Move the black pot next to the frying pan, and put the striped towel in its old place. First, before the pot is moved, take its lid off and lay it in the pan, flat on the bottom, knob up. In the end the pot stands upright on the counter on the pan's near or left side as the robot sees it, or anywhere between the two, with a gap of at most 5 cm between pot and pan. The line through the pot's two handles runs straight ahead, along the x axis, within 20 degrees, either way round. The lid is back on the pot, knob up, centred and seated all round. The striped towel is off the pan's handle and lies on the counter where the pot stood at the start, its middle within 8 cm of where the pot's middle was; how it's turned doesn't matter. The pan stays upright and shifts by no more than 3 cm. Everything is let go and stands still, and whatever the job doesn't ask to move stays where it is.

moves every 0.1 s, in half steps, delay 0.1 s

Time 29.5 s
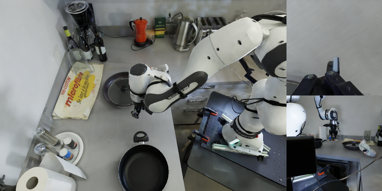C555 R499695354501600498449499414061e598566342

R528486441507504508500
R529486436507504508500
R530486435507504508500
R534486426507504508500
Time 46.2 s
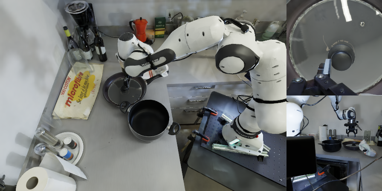C555 R478693412496600504479503402081e581584361

R450532532494528505506
R454532527494524505500
R463524519494518505500
R471526508495510504500
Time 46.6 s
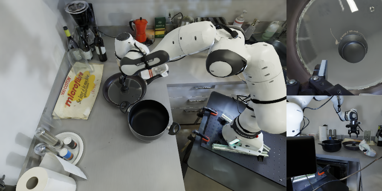C555 R473696417495600505466503406088e577590363

R479524501495506504500
R484526498493504502500
R485526496493504502500
R487524497495504504500
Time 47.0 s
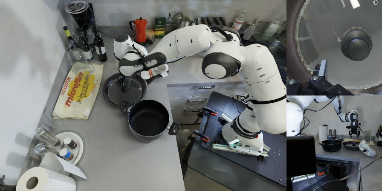C555 R471699419496600505463503407088e575593364

R487524497494504505500
R487522497494504505500
R485518496494502505500
R485512496495502506500
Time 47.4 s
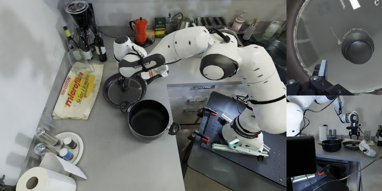C555 R471702419496600505462503407088e574595365

R486508495495502506500
R486506495495502506500
R486506495495502506500
R486506495495502506500
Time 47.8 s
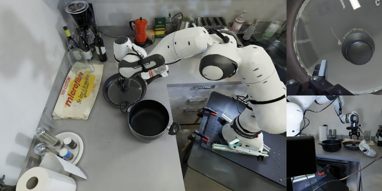C555 R471703419496600504462503408088e573595365

R487506497
R490506500
R494504501
hold
